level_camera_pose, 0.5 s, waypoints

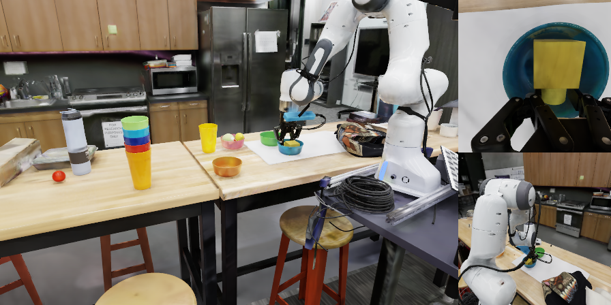R 263 473 1347, 0 100 0, -96 0 -28, 44. Camera 510, 0 35 94, 100 1 0
R566618587500600500404500472044

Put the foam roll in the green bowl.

R566618587500600499404499471000
